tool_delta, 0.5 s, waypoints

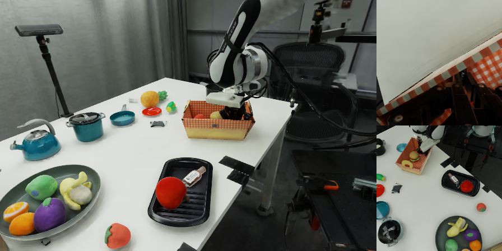R 174 448 751, 8 99 -6, -75 10 65, 12. Camera 472, -1 48 88, 100 3 0

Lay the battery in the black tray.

R498505504499501499488
